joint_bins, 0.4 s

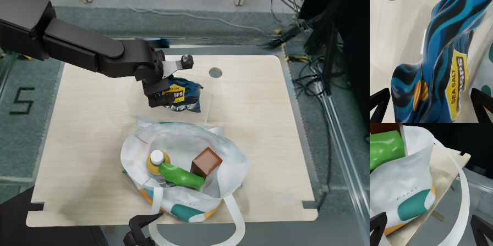R joints 2 6 -2 -112 -6 0 42, 443 -237 103, 93 -1 -36, 0 -100 1, 99. L joints 86 -15 -103 60 91 27 -60, 636 94 148, 34 3 -94, -34 -93 -15, 99. Camera 436 -279 747, 27 37 -89, 83 -56 3

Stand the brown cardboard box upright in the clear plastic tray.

128 128 128 128 128 128 128 253 147 119 132 161 131 147 112 255
